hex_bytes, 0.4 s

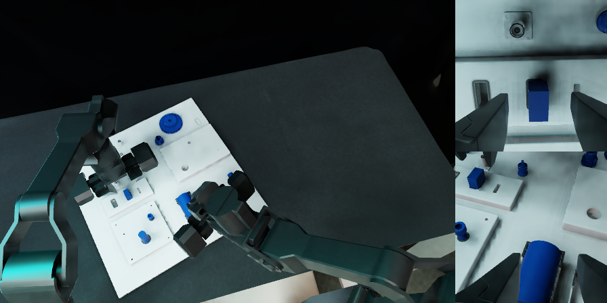R -76 703 266, -62 55 56, 67 -1 75, 30. L -255 754 322, 1 100 -2, 86 0 52, 34. Camera 807, -1 88 48, 100 2 0

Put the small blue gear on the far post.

800800800800800800A6E80B80576F800800800A0A
